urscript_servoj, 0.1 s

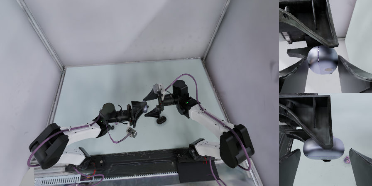R joints 24 68 41 7 -65 -17, 214 -46 228, -1 99 -14, 100 1 -1, 85. L joints -47 78 28 47 40 90, 209 -39 231, 5 -100 -2, -2 2 -100, 49. Camera -186 2 956, 56 -3 -83, -7 -100 -2
servoj([0.4261, 1.1861, 0.7137, 0.1293, -1.1385, -0.3011]) # right
rq_move(0) # right
servoj([-0.8173, 1.3597, 0.4959, 0.8232, 0.7052, 1.5738]) # left
rq_move(110) # left

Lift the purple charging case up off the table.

servoj([0.4264, 1.1846, 0.7119, 0.1305, -1.1382, -0.3007]) # right
rq_move(11) # right
rq_move(243) # left
